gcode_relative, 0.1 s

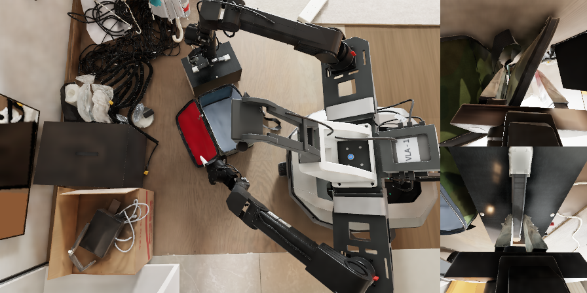R 376 -484 158, -1 1 -100, 39 -92 -1, 19. L 386 -53 76, 55 -62 -56, 83 45 31, 59. Camera 328 113 1193, 0 -18 -98, -100 -1 0

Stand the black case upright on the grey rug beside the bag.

T1 G91 G1 X5.8 Y-1.1 Z2.3 A-0.3 B-0.7 C0.2 S43.7
T2 G91 G1 X0.0 Y0.0 Z0.0 A0.0 B0.0 C0.0 S59.9
